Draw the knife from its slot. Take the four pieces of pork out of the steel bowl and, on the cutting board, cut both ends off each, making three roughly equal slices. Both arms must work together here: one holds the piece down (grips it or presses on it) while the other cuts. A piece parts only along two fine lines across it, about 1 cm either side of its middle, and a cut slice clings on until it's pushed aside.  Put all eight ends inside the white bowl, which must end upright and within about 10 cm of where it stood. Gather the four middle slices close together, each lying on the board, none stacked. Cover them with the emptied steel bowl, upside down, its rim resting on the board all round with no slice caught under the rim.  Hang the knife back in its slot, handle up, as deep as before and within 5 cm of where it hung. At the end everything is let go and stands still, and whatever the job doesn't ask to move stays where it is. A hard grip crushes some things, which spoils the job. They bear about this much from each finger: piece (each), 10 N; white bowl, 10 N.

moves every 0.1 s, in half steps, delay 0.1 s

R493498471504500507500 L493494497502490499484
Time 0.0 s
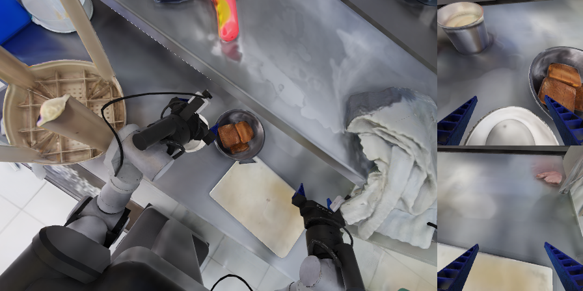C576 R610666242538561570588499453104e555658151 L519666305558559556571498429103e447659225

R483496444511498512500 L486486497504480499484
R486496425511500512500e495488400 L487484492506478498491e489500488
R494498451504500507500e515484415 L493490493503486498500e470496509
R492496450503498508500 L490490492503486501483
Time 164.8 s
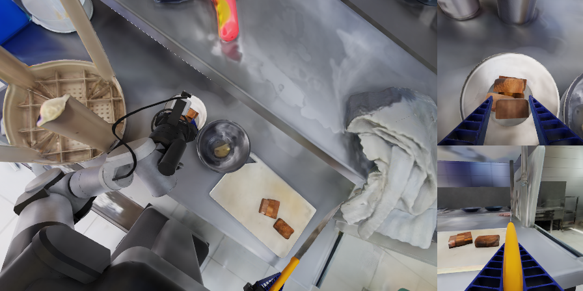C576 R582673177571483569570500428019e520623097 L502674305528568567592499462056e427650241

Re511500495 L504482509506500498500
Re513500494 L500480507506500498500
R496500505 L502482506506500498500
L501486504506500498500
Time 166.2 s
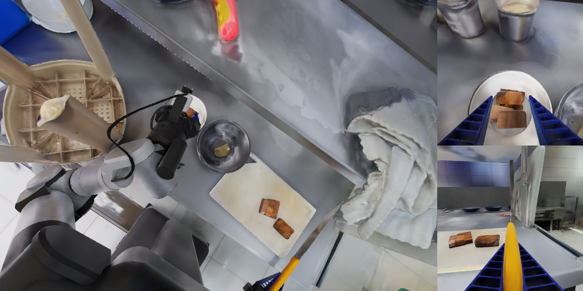C576 R581673177571483569570500428019e521623097 L504666307531561573592500461056e428650243

L545508438502526503500
L527504465501516502500
L527504465499514503500
L537504451501520504500
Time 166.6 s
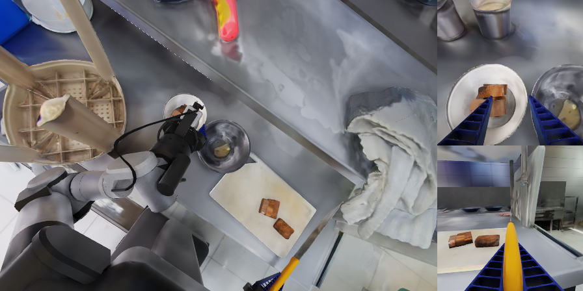C576 R582673177571483569570500428019e521623097 L511667298539561569586502449056e428650241

L549502440501524504500
L531500464501514502500
L531498464501516502500e517510493
L541498453501522504500e525510495
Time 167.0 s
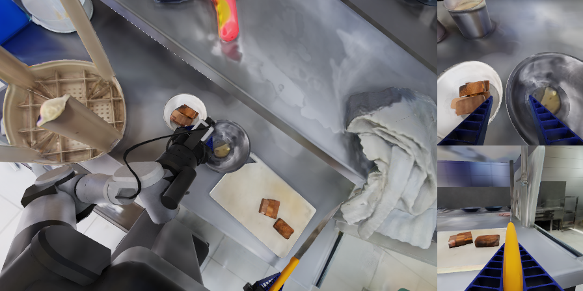C576 R582673177571483569570500428019e521623097 L518667289546562564578505438056e430651242

L550498442498524504500
L531498467499514503500
L532498466499516503500
L545500455499522506500
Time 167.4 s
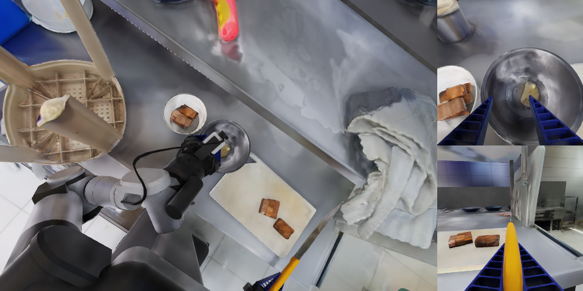C576 R582673177571483569570500428019e521623097 L525667280553563557569507428056e435652242

L552498448499524506500
L551498451497524507500
L555500449497526507500
L550500456499524506500e548504506
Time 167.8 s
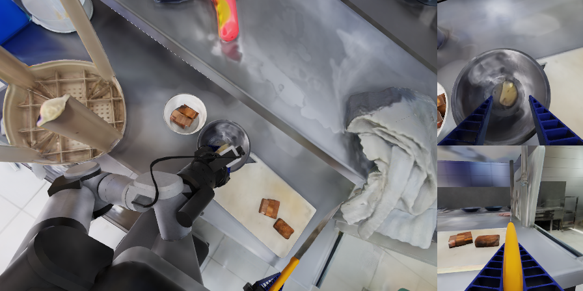C576 R582673177571483569570500428019e521623097 L535667270559567546555508417056e443653245

L549504455497524507500
L552504452494526506500
L545502462496522505500
L547504466496524505500
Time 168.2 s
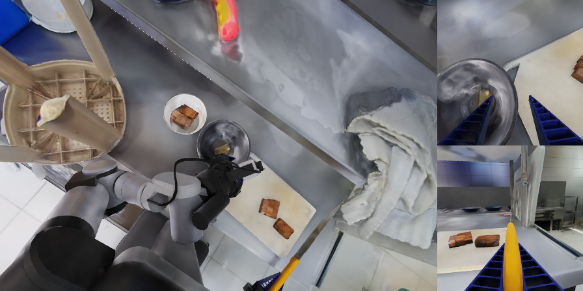C576 R582673177571483569570500428019e521623097 L546667261563570533539508408056e452653247

L554508459494532506500e534480532
L540504473497522502500e521480534
L536506478498522501500
L546510461495532503500
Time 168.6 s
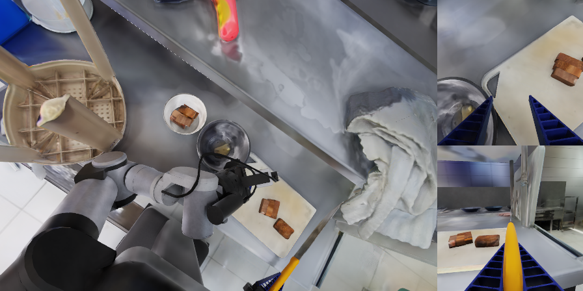C576 R582673177571483569570500428019e521623097 L555668253566573519521506402056e458650252

L552508462495536503500
L552506462494536502500
L547508463496534501500e531474528
L546506461496534501500e532474526
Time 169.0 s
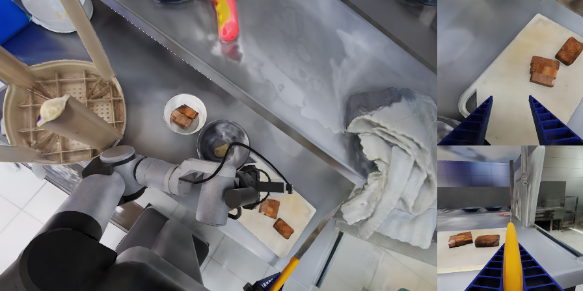C576 R582673177571483569570500428019e521623097 L564670244567574498494502400056e464646255

L542508462498536501500
L543508456497536499500
L542510448496536498500
L541510443496536498500
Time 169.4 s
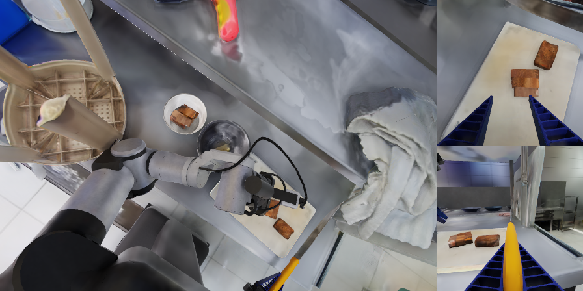C576 R582673177571483569570500428019e521623097 L573671235564574478468500405056e471642259

L525508466499520498500
L524508464499518498500e524480508
L525512452499524498500e530478509
L524510457501522497500
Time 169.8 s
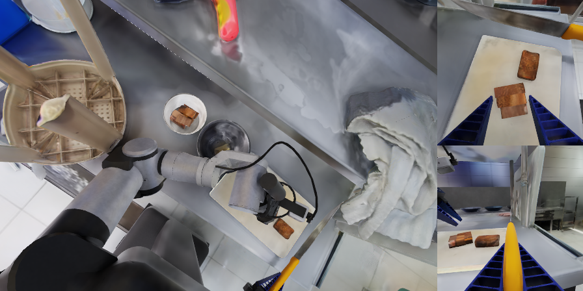C576 R582673177571483569570500428019e521623097 L579673225560572465451499413056e477639259

L520510462499516498500
L519508468499514498500
L515506473499512498500e521480505
L511504478500508500500e516478513
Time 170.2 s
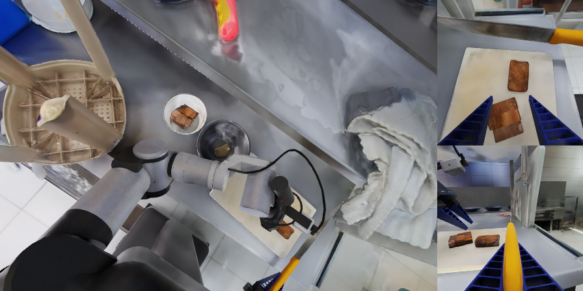C576 R582673177571483569570500428019e521623097 L583675217556571457440499420056e482637258

L507506488503506501500
L507506488500506500500
L507504486499506498500
L508502487499504498500e508484509
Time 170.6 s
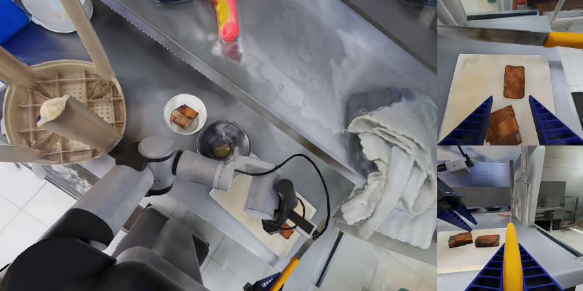C576 R582673177571483569570500428019e521623097 L584676215554571455437500423056e485634259

L507502486499506498500e511480512
L506504494
L502504496
hold
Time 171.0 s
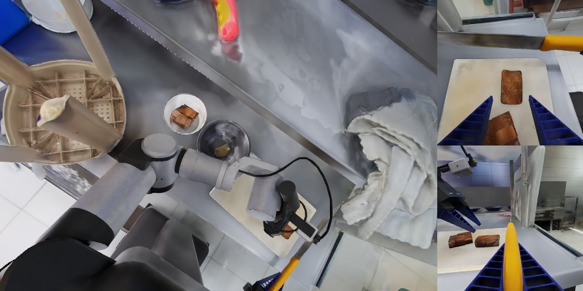C576 R582673177571483569570500428019e521623097 L585676212553570453434500425056e486632260

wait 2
L506526494500504500500
L507552493
L502542496499502503500
L499532498
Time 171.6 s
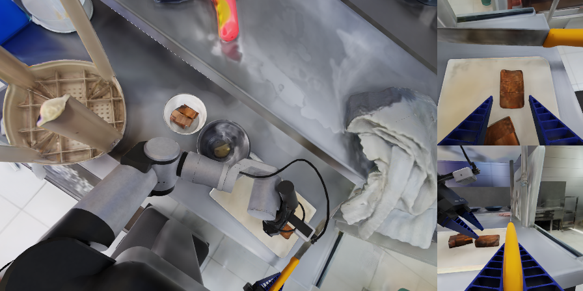C576 R582673177571483569570500428019e521623097 L586681211552571452433500426056e487633258

L499530498e501496504
L497524499500500500495e498494508
L497510507503500501495
L499502503500500500495
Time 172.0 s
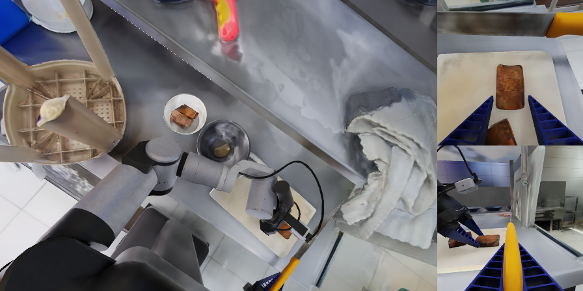C576 R582673177571483569570500428019e521623097 L586686211552571452432500427053e487633258

L499502503500500500495
L499502503500500500495
L499502503500500500495
L499502503500500500495
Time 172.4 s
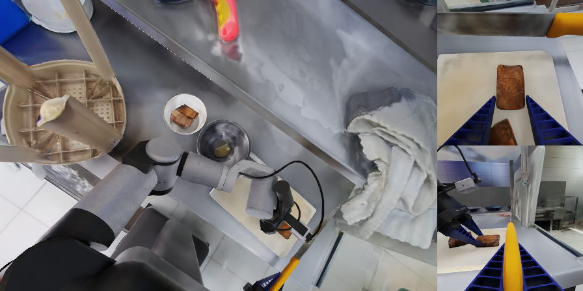C576 R582673177571483569570500428019e521623097 L586686211552571452432500427047e487633258

L500500500500500500495
L500500500500500500495
L500500500500500500495
L500500500500500500495
